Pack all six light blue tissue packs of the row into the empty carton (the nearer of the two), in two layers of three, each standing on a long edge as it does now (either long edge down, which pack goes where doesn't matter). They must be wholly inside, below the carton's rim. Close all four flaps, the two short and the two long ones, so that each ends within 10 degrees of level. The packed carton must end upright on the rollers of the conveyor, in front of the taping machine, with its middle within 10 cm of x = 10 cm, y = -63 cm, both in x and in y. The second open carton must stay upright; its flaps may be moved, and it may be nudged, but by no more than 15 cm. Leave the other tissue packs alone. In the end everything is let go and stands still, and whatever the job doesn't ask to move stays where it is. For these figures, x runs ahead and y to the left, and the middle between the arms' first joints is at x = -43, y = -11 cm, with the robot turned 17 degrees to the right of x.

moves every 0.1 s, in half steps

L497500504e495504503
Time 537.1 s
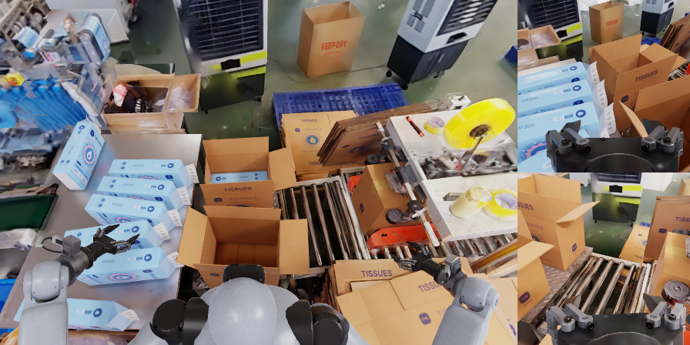C555 R632778355462558572587497549090e611751229 L383741359534559574591500459090e380710217

L489500516504504503500e482512513
L476502533510510504500e463524528
L466506549513514506500e448536546
L457512564513518508500e435544562
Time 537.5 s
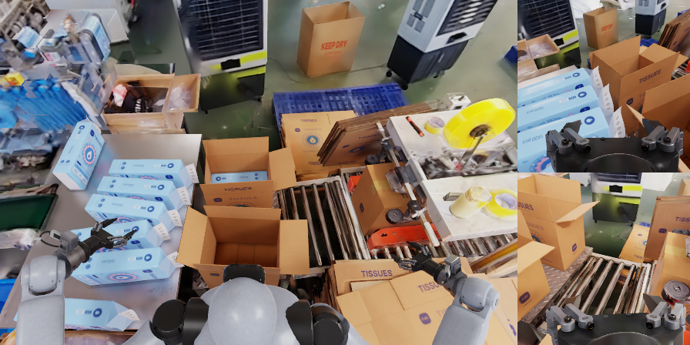C555 R632778355462558572587497549090e611751229 L377743366537556575587507452090e373715224

L457520578512522512500e428548584
L457534592512526516500e427550602
L463546601511530520500e430548618
L470558611506532523500e436540633
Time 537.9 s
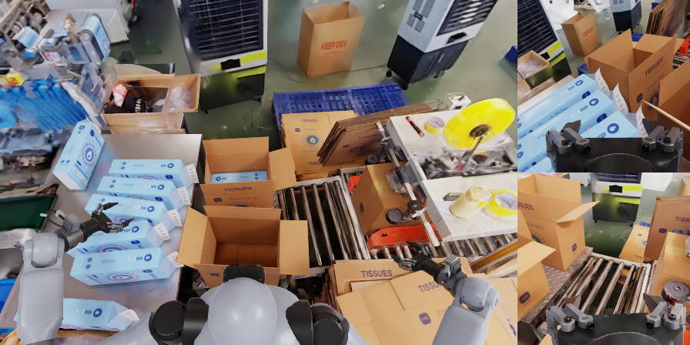C555 R632778355462558572587497549090e611751229 L370751385544556570573523436090e359724245

L477566616503534531500e446530645
L485570617500536536500e459520655
L488568613495538542500e474506660
L484562609490538547500e488490660
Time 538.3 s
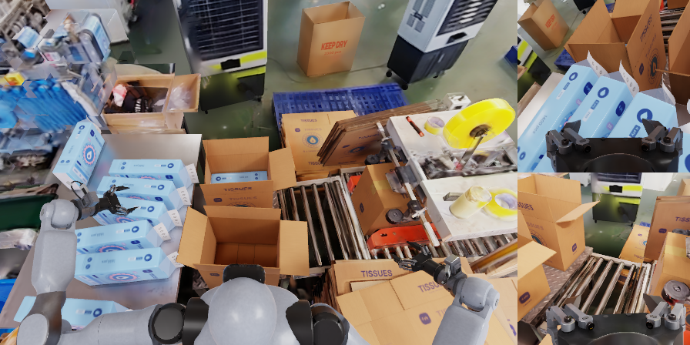C555 R632778355462558572587497549090e611751229 L367766407543571556543539419090e352727276

L482550600490534549500e503478655
L473534589488532551500e516468640
L465518577486528550500e526460628
L462496569488524549500e531456610
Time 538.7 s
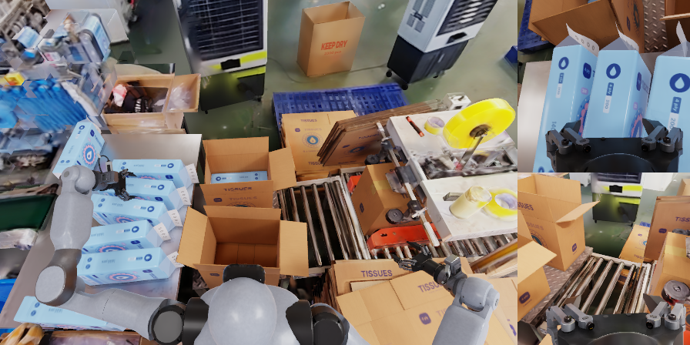C555 R632778355462558572587497549090e611751229 L361773424524588541508540409090e355721304

L459486554489520545500e532458588
L463478541492514539500e531462570
L471476530494508527500e525470549
L481484515495504515500e516482529
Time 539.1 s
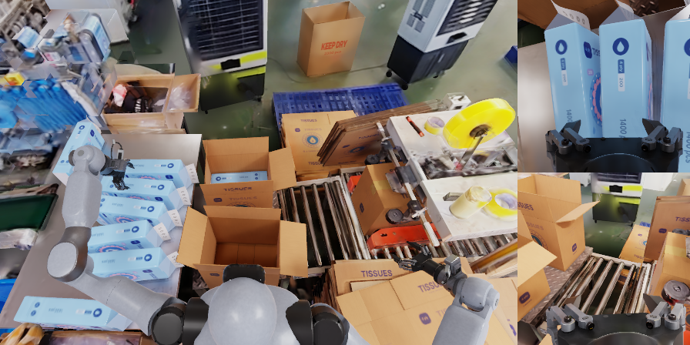C555 R632778355462558572587497549090e611751229 L355769432506594534490534407090e360714317

L491492507499502508500e506492511
L496498499
hold
hold
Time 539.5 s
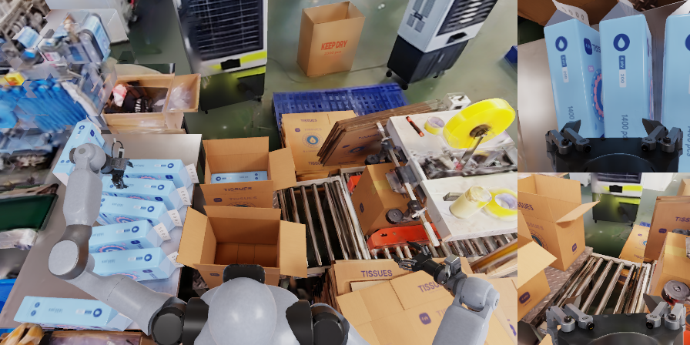C555 R632778355462558572587497549090e611751229 L354769432504594534489534407090e361713318

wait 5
L500506500492500499500
L498510498486498500500
L498520498473496504500
L497532493461496504500
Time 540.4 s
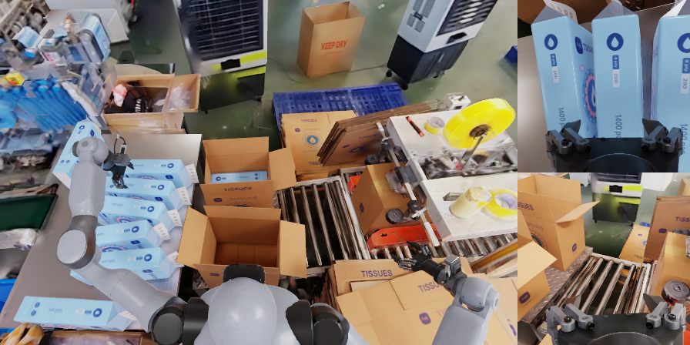C555 R632778355462558572587497549090e611751229 L355771431504598519489520403090e367710327

L498540498461496504500e605432612
L475540492464494510500
L461542490478494511500
L460544496490494513500e544504540
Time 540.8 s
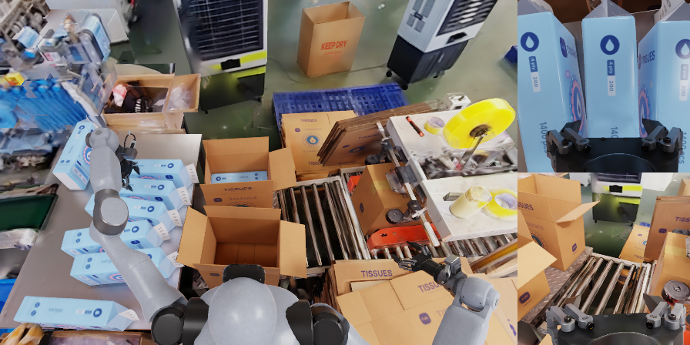C555 R632778355462558572587497549090e611751229 L355780431502600501489501401090e384702344

L478548496497496506500
L493546495
L501542496
L499536496
